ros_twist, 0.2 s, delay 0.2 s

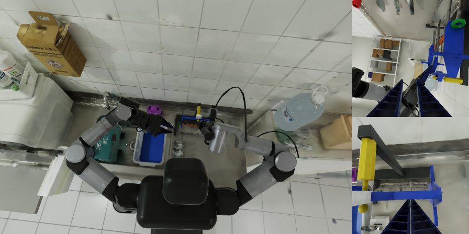R 397 -167 362, 57 3 -82, -9 -99 -9, 4. L 338 34 405, -15 -83 -54, 99 -10 -13, 25. Camera 53 12 1326, 37 0 -93, 2 -100 1

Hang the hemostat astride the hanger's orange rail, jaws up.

right_twist: {linear: {x: 0.014, y: 0.003, z: -0.046}, angular: {x: -0.02, y: 0.05, z: -0.01}}
right_gripper: {position: 0.000}
left_twist: {linear: {x: 0.000, y: 0.000, z: 0.000}, angular: {x: 0.00, y: 0.00, z: 0.00}}
left_gripper: {position: 0.026}
